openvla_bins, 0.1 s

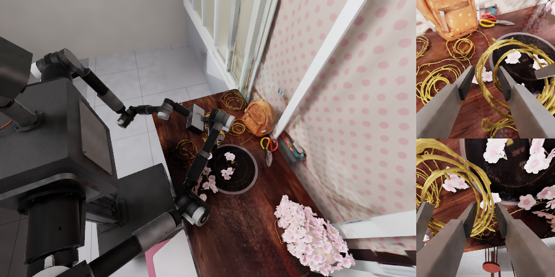R 24 30 956, 0 43 90, -4 90 -43, 23. L 23 -56 1001, 71 39 58, -4 85 -52, 32. Camera 971, 0 -52 -85

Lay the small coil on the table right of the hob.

128 128 128 128 128 128 45 128 128 128 128 128 128 80
